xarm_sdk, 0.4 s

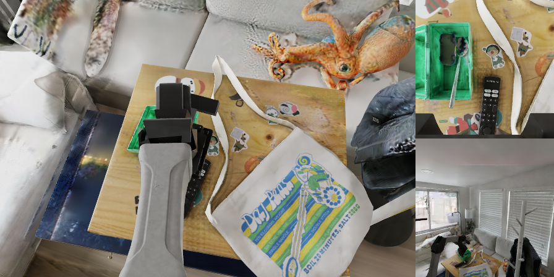R 363 122 109, 36 1 -93, 1 -100 0, 36. Camera 150 0 750, 42 14 -90, 31 -95 0
arm.set_servo_cartesian([363.4, 121.6, 108.8, -179.9, -21.1, 0.7])
arm.set_gripper_position(418)

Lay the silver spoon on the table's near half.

arm.set_servo_cartesian([368.9, 163.5, 117.5, -178.6, -14.5, 3.0])
arm.set_gripper_position(410)
